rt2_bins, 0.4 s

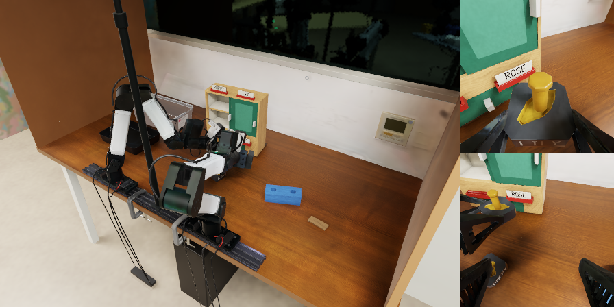R 280 -176 163, 84 23 -50, 26 -96 1, 92. L 374 -49 116, 82 -47 -33, -50 -87 -1, 60. Camera -598 -742 901, 67 47 -57, 57 -82 -1

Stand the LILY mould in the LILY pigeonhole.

0 128 128 128 128 128 128 0 118 169 137 128 128 170 202
